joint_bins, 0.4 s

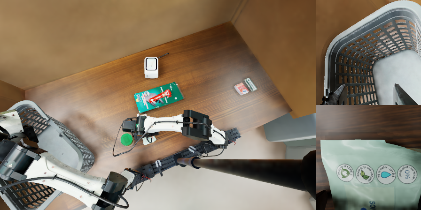R joints 61 127 93 -56 0 67, 198 112 14, -1 -1 -100, -11 -99 1, 93. L joints 43 90 107 -55 -1 42, 312 547 380, 57 54 -61, 21 -82 -53, 45. Camera 52 100 936, 30 -12 -95, -37 -93 0

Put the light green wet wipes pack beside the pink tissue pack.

129 128 128 128 128 129 228 128 128 128 128 128 128 114
